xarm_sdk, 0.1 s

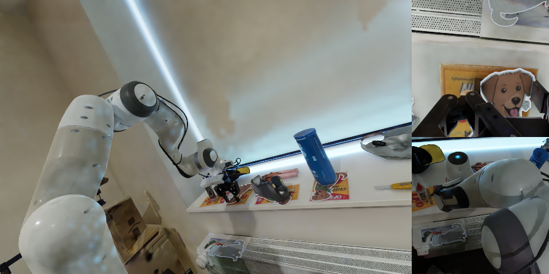R 568 205 10, 0 0 -100, -21 98 0, 61. Camera 44 -459 400, 64 77 -4, 67 -59 -45
arm.set_servo_cartesian([568.2, 204.6, 10.2, -179.9, 0.0, -167.8])
arm.set_gripper_position(592)

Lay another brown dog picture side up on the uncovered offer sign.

arm.set_servo_cartesian([565.6, 203.0, 12.3, -179.9, -0.1, -167.7])
arm.set_gripper_position(737)
